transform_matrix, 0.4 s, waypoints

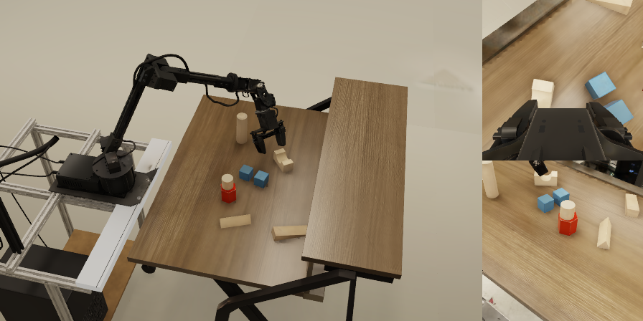R 381 158 71, 35 -39 -85, -69 -72 4, 50. Camera 548 -877 1057, -17 69 -70, 97 23 0
matrix: 0.631 -0.690 0.354 0.381 -0.572 -0.722 -0.390 0.158 0.524 0.044 -0.850 0.071; gripper: 0.050

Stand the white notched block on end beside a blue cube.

matrix: 0.426 -0.802 0.419 0.402 -0.574 -0.598 -0.560 0.185 0.699 -0.002 -0.715 0.066; gripper: 0.051
